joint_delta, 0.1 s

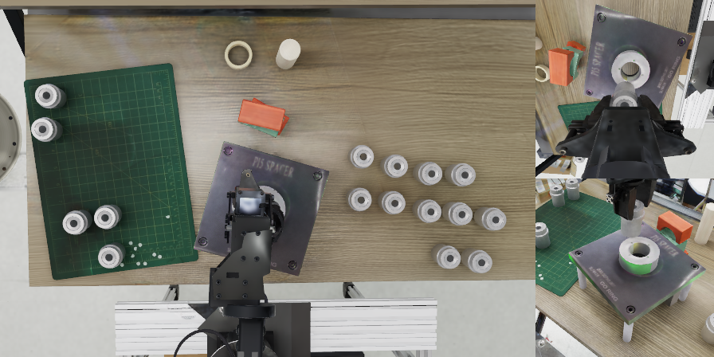R joints -3 -14 24 2 79 88, 242 -4 174, 2 0 -100, -100 2 -2, 29. Camera 311 2 866, -5 -5 -100, -1 -100 5

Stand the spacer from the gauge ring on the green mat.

R596519504495478572471
